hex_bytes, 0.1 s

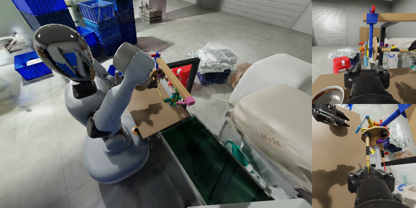R 7 673 757, 38 78 50, 81 -54 22, 5. L -129 716 933, 92 17 35, 36 -1 -93, 33. Camera 1304, 0 76 65, 100 0 0

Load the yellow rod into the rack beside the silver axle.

7FB80D8088108127D8FFF800800800800800800AA8
